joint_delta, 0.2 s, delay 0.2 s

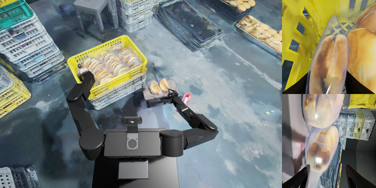R joints -26 52 59 -78 32 -13 2, 507 -305 266, 89 37 -27, 25 11 96, 56. L joints 69 -31 -85 40 87 50 -30, 651 480 327, 45 56 -69, 64 -75 -19, 49. Camera -126 -44 1445, 46 0 -89, -1 -100 0

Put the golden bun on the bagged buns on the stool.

R523524500472494488507501 L501493500513504489493499
